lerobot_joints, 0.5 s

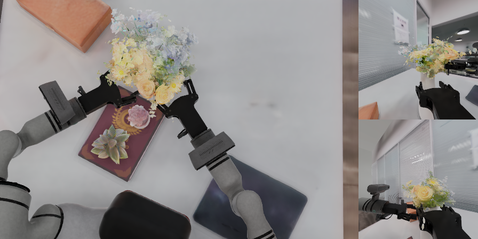R joints 14 107 -129 -100 -58 -7 87, 376 76 257, 57 82 -1, 82 -57 -2, 64. L joints 25 -103 96 108 69 38 -96, 363 178 205, 81 -56 -18, -57 -82 0, 64. Camera 133 -51 1344, 16 7 -98, 39 -92 0
{"right_j1.pos": 13.6, "right_j2.pos": 107.0, "right_j3.pos": -128.9, "right_j4.pos": -100.4, "right_j5.pos": -58.4, "right_j6.pos": -6.9, "right_j7.pos": 86.9, "right_grip.pos": 100, "left_j1.pos": 24.8, "left_j2.pos": -103.3, "left_j3.pos": 95.6, "left_j4.pos": 108.2, "left_j5.pos": 69.2, "left_j6.pos": 38.1, "left_j7.pos": -95.7, "left_grip.pos": 100}

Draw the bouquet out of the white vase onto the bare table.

{"right_j1.pos": 23.5, "right_j2.pos": 112.1, "right_j3.pos": -128.0, "right_j4.pos": -91.7, "right_j5.pos": -62.2, "right_j6.pos": -3.8, "right_j7.pos": 91.0, "right_grip.pos": 100, "left_j1.pos": 17.2, "left_j2.pos": -104.8, "left_j3.pos": 99.5, "left_j4.pos": 105.4, "left_j5.pos": 75.4, "left_j6.pos": 31.4, "left_j7.pos": -100.9, "left_grip.pos": 100}
